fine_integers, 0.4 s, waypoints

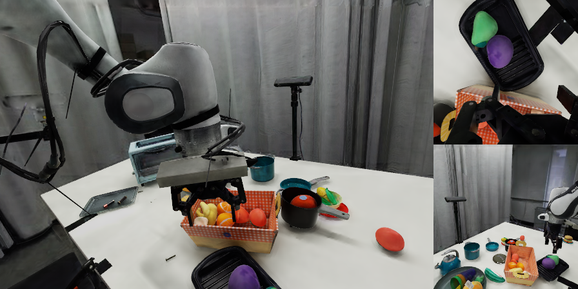R 406 -196 180, -3 1 -100, -66 75 2, 87. Camera 174 -476 471, 67 67 -31, 66 -73 -15
40593,-19597,18039,11071,-29164,-215,8720

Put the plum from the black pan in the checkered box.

40817,-24991,12697,12438,-28905,86,8760
